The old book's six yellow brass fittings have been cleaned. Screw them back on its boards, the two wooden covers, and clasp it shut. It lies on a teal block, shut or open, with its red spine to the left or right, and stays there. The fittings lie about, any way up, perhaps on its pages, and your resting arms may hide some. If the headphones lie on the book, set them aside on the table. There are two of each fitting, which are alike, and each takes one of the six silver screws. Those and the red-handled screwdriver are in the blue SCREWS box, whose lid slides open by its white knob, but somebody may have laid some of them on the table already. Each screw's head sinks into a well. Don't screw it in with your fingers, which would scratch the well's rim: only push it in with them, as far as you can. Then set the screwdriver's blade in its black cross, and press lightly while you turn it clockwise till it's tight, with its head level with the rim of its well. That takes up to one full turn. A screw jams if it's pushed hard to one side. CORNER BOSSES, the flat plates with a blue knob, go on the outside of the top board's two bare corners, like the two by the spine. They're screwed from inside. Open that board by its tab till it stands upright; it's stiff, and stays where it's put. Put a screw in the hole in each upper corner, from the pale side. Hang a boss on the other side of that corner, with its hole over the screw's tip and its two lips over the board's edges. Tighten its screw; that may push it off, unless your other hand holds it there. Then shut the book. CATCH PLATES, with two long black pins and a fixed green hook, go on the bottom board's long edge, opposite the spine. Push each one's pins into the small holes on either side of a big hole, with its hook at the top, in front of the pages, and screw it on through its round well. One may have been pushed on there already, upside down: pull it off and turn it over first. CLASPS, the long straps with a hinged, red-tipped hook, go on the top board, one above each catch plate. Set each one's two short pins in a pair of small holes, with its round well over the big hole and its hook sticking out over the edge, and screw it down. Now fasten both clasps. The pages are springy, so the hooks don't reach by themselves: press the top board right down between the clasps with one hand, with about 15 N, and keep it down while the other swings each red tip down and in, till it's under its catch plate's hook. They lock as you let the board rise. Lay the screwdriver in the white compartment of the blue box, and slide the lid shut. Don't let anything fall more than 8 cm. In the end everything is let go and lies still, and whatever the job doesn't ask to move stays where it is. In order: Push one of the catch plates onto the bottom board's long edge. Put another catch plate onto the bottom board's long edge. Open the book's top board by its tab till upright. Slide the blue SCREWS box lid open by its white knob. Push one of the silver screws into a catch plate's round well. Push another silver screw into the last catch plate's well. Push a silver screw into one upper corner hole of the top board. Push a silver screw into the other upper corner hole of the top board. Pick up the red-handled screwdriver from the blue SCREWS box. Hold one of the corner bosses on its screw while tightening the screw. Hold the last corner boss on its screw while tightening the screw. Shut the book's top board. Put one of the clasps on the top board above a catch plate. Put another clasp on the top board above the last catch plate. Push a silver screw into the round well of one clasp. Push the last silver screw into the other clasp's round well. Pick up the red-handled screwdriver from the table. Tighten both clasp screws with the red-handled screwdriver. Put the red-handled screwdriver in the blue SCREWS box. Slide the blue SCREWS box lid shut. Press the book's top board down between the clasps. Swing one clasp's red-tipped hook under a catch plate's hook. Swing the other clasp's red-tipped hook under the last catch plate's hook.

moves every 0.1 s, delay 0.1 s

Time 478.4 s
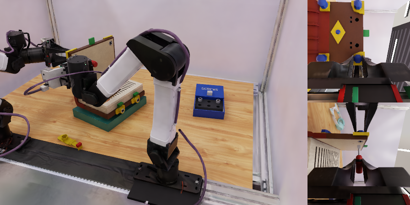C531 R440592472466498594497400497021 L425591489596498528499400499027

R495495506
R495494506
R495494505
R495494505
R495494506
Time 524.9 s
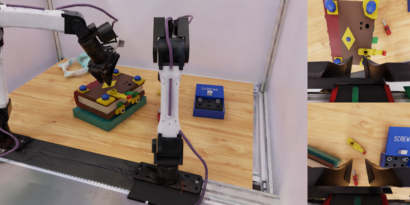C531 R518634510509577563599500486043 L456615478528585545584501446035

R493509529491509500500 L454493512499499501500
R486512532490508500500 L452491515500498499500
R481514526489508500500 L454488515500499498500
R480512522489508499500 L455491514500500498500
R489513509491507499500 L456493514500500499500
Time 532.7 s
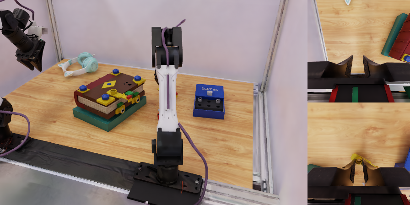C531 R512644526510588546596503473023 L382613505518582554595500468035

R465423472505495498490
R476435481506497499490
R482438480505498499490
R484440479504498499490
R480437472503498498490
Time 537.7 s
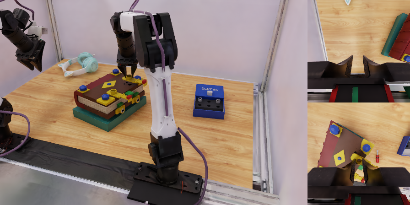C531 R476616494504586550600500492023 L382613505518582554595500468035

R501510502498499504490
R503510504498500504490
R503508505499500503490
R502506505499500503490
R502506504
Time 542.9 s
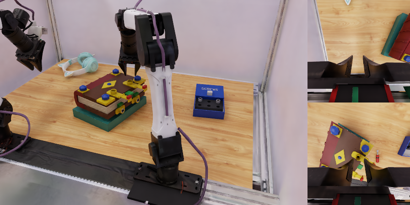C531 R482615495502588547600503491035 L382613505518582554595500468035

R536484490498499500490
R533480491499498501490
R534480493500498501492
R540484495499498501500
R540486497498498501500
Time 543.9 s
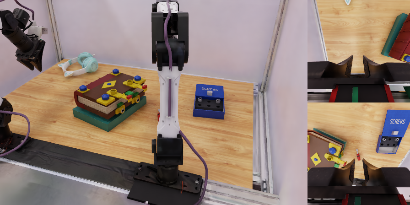C531 R514609495506590543599501485025 L382613505518582554595500468035

R533518506493498502500
R530518506494497502500
R530519509495497501500
R530520511496498501500
R529520514497498501500
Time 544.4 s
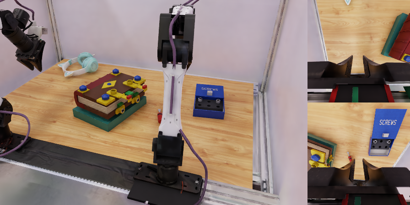C531 R530617499507593536599499483025 L382613505518582554595500468035

R530523514497499501500
R531525513497499502500
R529523513
R528521511498499502500
R525517508498498501500
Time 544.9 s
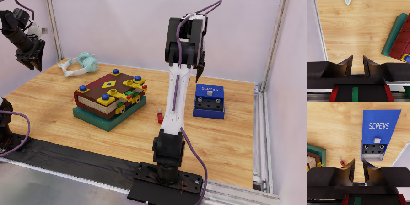C531 R544627502507595530598499481025 L382613505518582554595500468035

R521514507498498501500
R516512504498498502500
R512510502498498502500
R506507500498498503500
R501507499498499503500
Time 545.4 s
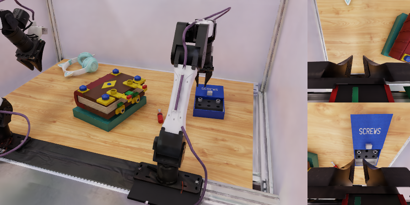C531 R552632504508596528598497481025 L382613505518582554595500468035

R497508498499499503500
R495510498499499503500
R495512498499499503500
R495514497499499503500
R495513498
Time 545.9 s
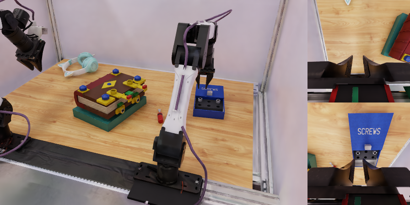C531 R552634504508596527598497481025 L382613505518582554595500468035

R495510498
R496506500
R496503500
R496502500
R495503499
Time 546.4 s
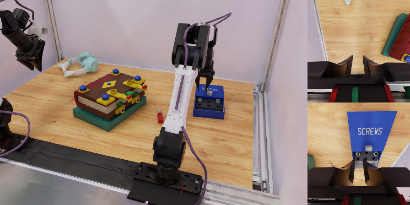C531 R552637503508596527598498481025 L382613505518582554595500468035

R495503498
R496503498
R497501498
R499499500
hold
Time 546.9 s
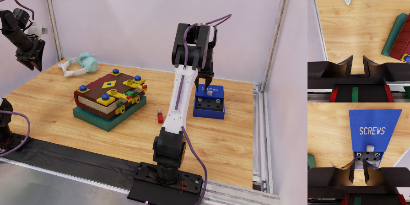C531 R551638503505596527598500482025 L382613505518582554595500468035

hold
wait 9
R498503500500500498500
R496507501500499496500
R496511501500499496500
R497510503501499495500
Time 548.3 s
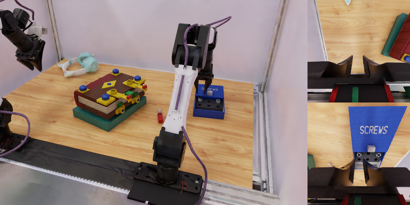C531 R551641502504597525598500482025 L382613505518582554595500468035

R500507506502500495500
R500505506502500496500
R499503506503499496500
R498502505502499497500
R498503504
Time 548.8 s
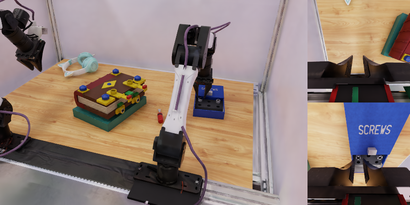C531 R551646501506597525598499482025 L382613505518582554595500468035

R500500505502500498500
R501503504
R501504502502500499500
R499502502
R498499504
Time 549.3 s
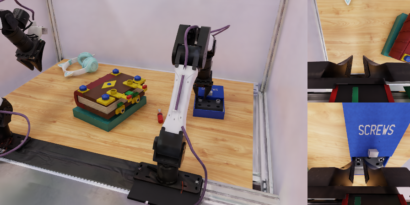C531 R551648501506597525598498482025 L382613505518582554595500468035

R499496505
R499496504
R499496503
R499496503
R499496502
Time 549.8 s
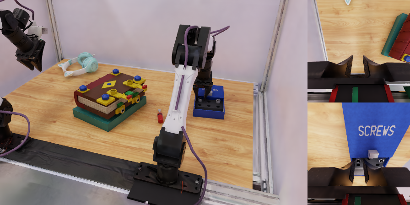C531 R552648502507596526598498482025 L382613505518582554595500468035

R499497501
R500497501
R500497500
hold
hold
hold
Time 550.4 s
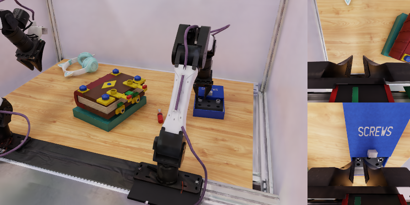C531 R552647502507596528598498482025 L382613505518582554595500468035

hold
hold
R500501500499500500474
R500501500499500500474
R501501500499501500484
R501501500499501500485
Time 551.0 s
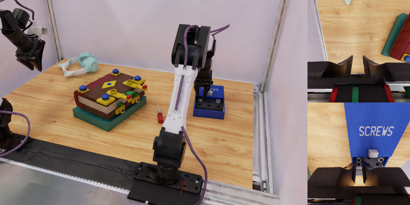C531 R552647502507596527598498482016 L382613505518582554595500468035

R500501500499501500485
R502489500500501499490
R504477501500501498490
R504469500
R503466500
R484460502500498499490
R464453504500496500490
R448447502500494500490
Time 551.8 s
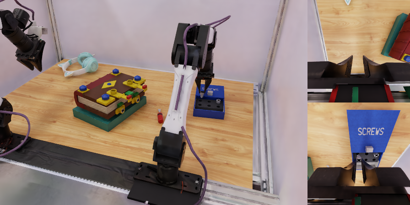C531 R551636504509596527598496483016 L382613505518582554595500468035

R440445499500493501490
R440449490499494502490
R445453484499496502490
R450466478497497502490
R453475476496497501490
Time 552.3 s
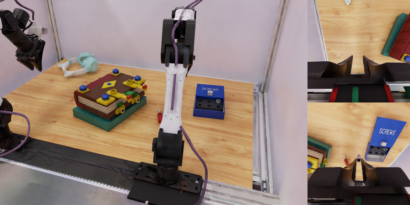C531 R527619504505596529600496496016 L382613505518582554595500468035

R458482478497498501490
R460485479497498501490
R460488479498498501490
R462489479498498501490
R459492479498497501490
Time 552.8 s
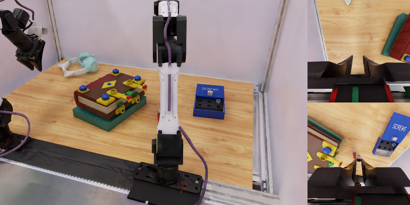C531 R511612498503596528600496503016 L382613505518582554595500468035

R458492480498497501490
R460494481498497501490
R458495485498497501490
R458496489499497501490
R458495493499497500490
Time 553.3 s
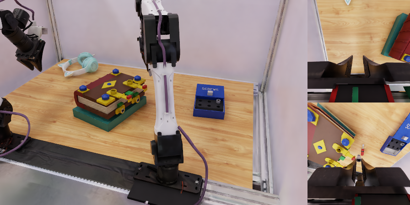C531 R494609493500596527599497512016 L382613505518582554595500468035

R460494499500498500490
R464495504500498501490
R471504505498499500490
R478511504496500499490
R482511503496500499490
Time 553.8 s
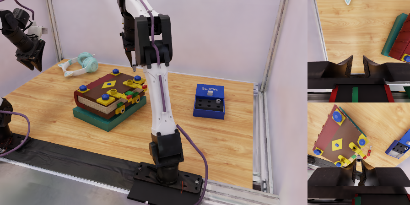C531 R480605493497595531598497519016 L382613505518582554595500468035

R486508503496500499490
R491510502497501500490
R496514502497502500490
R498518500496502500490
R499520501497502500490
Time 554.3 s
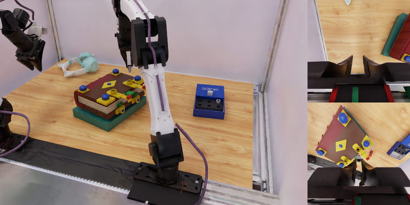C531 R477605493497596529598497520016 L382613505518582554595500468035

R498517503
R498514504500501502490
R497507505
R497502505502501503490
R497498503502501503490
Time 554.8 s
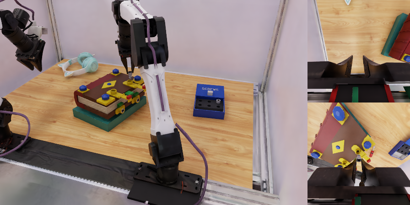C531 R477611493498596526598497520016 L382613505518582554595500468035

R498498502
R498498501
R497499501
R497499500
R497499500
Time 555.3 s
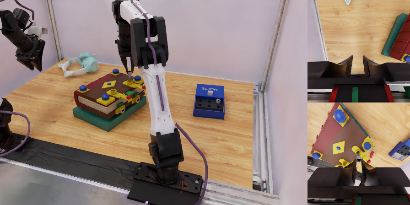C531 R476611494497596527598497520016 L382613505518582554595500468035

hold
hold
hold
hold
hold
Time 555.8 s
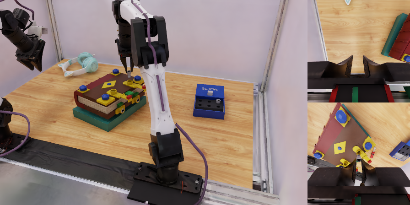C531 R476611494496596528598499519016 L382613505518582554595500468035

hold
R500505500499500498490
R500509501498501497490
R500510501498501496490
R501512501497501496490
R501514501497500496490
R502514501498500496490
R502514501499500496490
R502516501499500496490
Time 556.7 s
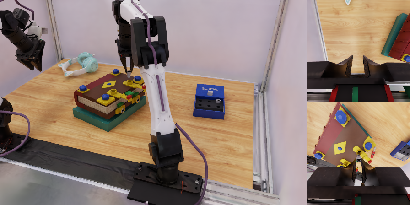C531 R476612494496596527598499519016 L382613505518582554595500468035

R502514502499500497490
R501511503
R502511503500499499490
R502509502
R502507501
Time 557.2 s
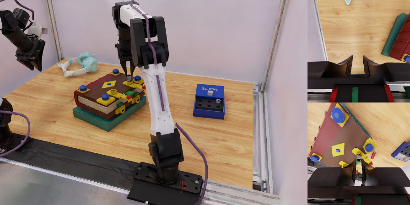C531 R476617494497597525598498519016 L382613505518582554595500468035

R501502502
hold
R502501500
R502501500
R502501499
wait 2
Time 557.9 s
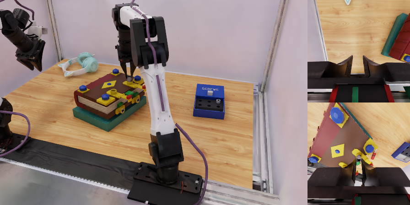C531 R476617494497597525598498519016 L382613505518582554595500468035

hold
hold
hold
R501500500
hold
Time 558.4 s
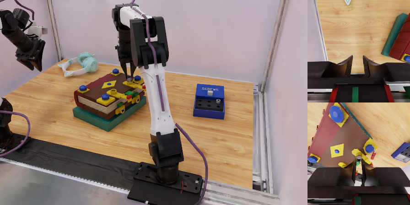C531 R476617494497597525598498520016 L382613505518582554595500468035

R502500501
R503500502501501500490
R503500502
R502500501
R501500502
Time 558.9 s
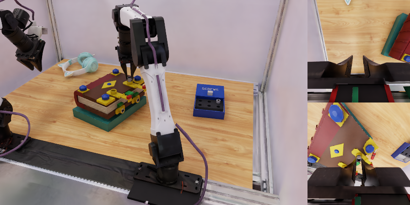C531 R476618494497597525598498520016 L382613505518582554595500468035

R501500502
R502501502
R502501501
R502501501
R502501501
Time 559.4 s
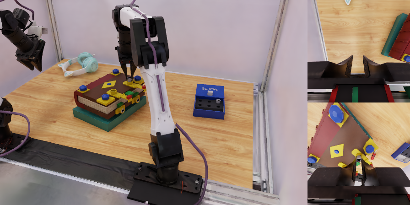C531 R476618494497597525598498520016 L382613505518582554595500468035

R502500501
R502501501
R502501501
R501501501
R503502501500502499490
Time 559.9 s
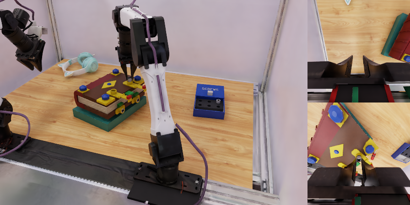C531 R476618494497597526598498520016 L382613505518582554595500468035

R504503502
R504504501
R503505501
R501505500
R499506500499500500490
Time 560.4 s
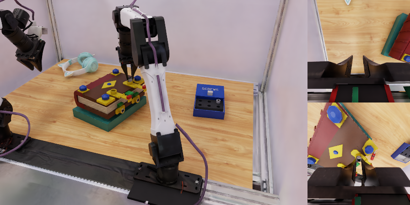C531 R476619494498596527598497520016 L382613505518582554595500468035

R499506500
R500506500
R499506500
R500506500
R499506500
R500506500
R499505500
R499505500
R498500499
R496494499500500498490
R495492498
R495490498499499498490
R497493499
R497498499
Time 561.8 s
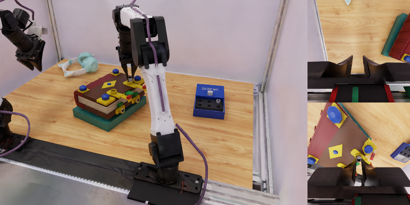C531 R477618494498596527598496519016 L382613505518582554595500469035

R497502498
R498502498499500500490
R498502498
R498502498
R497500499
R497499499
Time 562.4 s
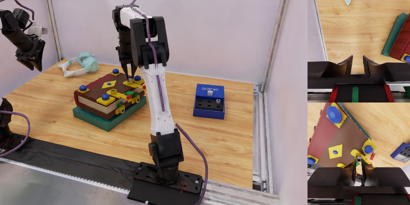C531 R477618494498596526598496520016 L382613505518582554595500469035

R498499499
R498499499
R498499499
R498499499
R498499499
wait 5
R500500500
hold
hold
R500501500
hold
R500502500
hold
hold
hold
R499503500
R499504500501500499490
R499505500
R499504500
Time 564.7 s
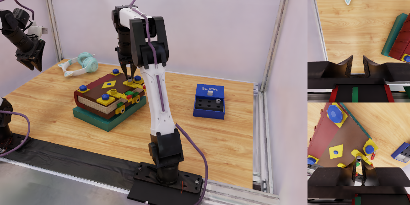C531 R476619494499597526598496519016 L382613505518582554595500469035

R501502500
R501501500500500501490
hold
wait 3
R501500500500500501514
R500500500500500501511
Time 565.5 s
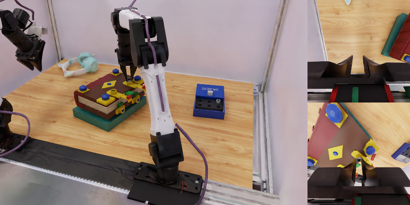C531 R476620494499597526598496520016 L382613505518582554595500469035

R500500500500500501510
hold
R499497501
R500497500
R499486500501500499500
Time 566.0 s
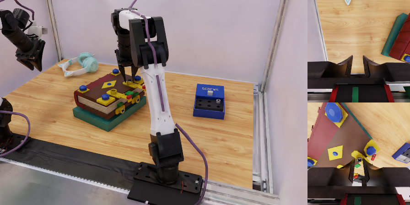C531 R476621494499597525598496520027 L382613505518582554595500469035

R498475501500500497500
R512470502501501498500
R529475502500503498500
R544490496495505497500
R542492495495504497500
R544491496497504498500
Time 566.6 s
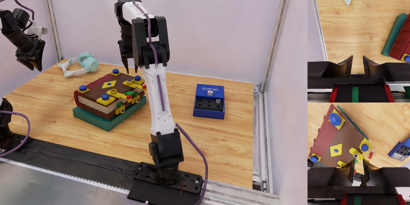C531 R481613496499596528599496516027 L382613505518582554595500469035

R542491496498502499500
R546491495499502500500
R551492497499503500500
R552495499500504500500
R548497502501503500500
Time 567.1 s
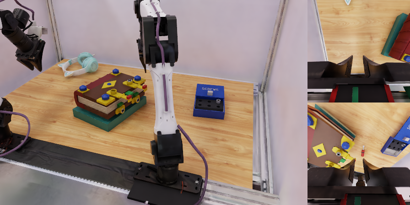C531 R501611496502597526600496507027 L382613505518582554595500469035

R546502501501502500500
R546503502502502500500
R546504503502502500500
R546506505502502500500
R545509505502502500500
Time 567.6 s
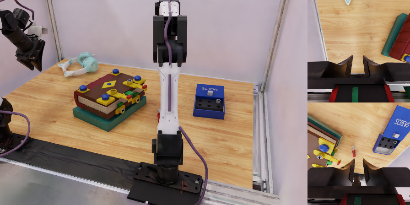C531 R517614497503597525600496501027 L382613505518582554595500469035

R544515505500502500500
R531514504
R531516505500500500500
R534521505499501500500
R541526505498502501500
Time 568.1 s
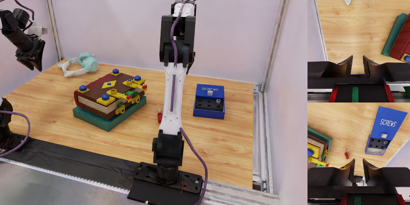C531 R532615498505596528600496496027 L382613505518582554595500469035

R548527507499503501500
R549526508500503500500
R546522511501502500500
R545520511502502500500
R545521511502502500500
